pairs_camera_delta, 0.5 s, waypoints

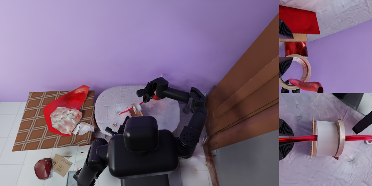R 50 65 1338, -22 57 79, -49 -77 41, 10. L -105 220 1363, 36 -75 56, 25 -50 -83, 36. Camera 1440, -2 -46 -89

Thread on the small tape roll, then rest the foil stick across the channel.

R: rotation rx=+0.0 ry=+0.0 rz=+0.1 grip=-10 | L: position x=-40 y=+25 z=+8 rotation rx=-2.8 ry=-15.3 rz=+15.5 grip=+7
